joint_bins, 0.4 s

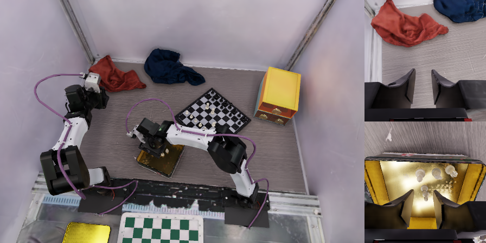R joints 66 118 88 -39 -2 -6, 175 100 41, 11 34 -93, 95 -31 0, 40. L joints 18 71 42 3 24 12, 372 362 165, 90 -13 -41, -15 -99 0, 32. Camera -195 -34 991, 49 3 -87, 8 -100 1

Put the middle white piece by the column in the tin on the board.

128 128 127 128 128 128 118 128 128 128 128 128 128 94
